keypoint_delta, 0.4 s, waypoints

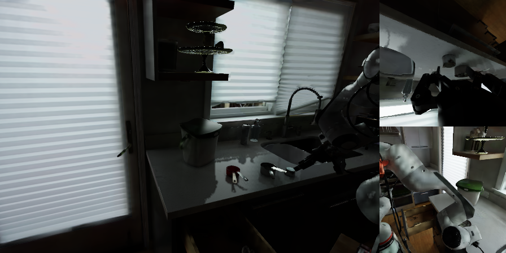R 584 474 877, -46 76 45, -70 0 -71, 81. Camera 537, 1 29 96, 100 -2 0

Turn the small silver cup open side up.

R476546528505501502499501495
